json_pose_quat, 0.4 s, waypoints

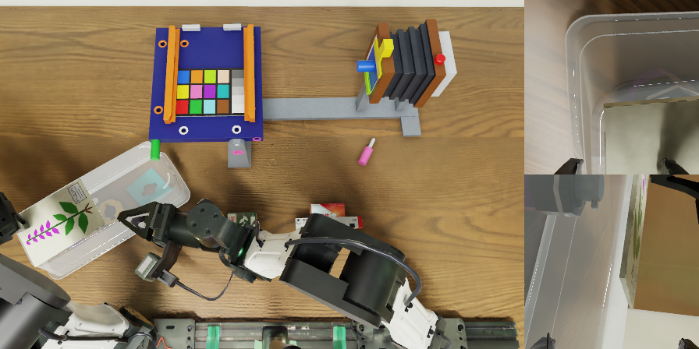R 203 264 109, 20 97 -16, 2 16 99, 46. L 184 465 117, 9 -13 -99, 54 -82 16, 28. Camera 22 31 890, 33 -1 -94, 0 -100 1
{"right": {"position": [0.203, 0.264, 0.109], "rotation": [0.071, 0.071, 0.759, 0.643], "gripper": 0.046}, "left": {"position": [0.184, 0.465, 0.117], "rotation": [0.075, 0.955, 0.287, 0.024], "gripper": 0.028}}

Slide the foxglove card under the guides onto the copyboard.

{"right": {"position": [0.202, 0.266, 0.107], "rotation": [0.072, 0.076, 0.760, 0.641]}, "left": {"rotation": [0.075, 0.956, 0.281, 0.026]}}
